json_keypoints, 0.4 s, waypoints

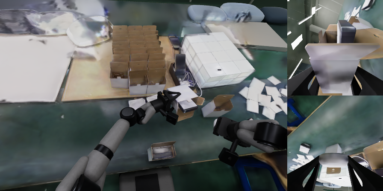R 323 -238 219, 18 -24 -95, 55 83 -11, 59. L 495 -96 197, 30 -95 -4, -36 -8 -93, 51. Camera 246 141 694, 48 -14 -87, -11 -99 10
{"right": {"points": [300.7, -208.3, 333.1, 301.2, -270.3, 223.1, 344.4, -205.0, 214.6]}, "left": {"points": [459.7, 18.3, 201.4, 482.6, -98.9, 163.8, 508.3, -93.5, 230.2]}}

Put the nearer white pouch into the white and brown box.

{"right": {"points": [319.8, -168.5, 370.1, 342.8, -209.3, 254.5, 346.4, -141.9, 251.2]}, "left": {"points": [461.9, 19.2, 202.9, 484.7, -98.1, 167.1, 509.4, -92.8, 230.7]}}
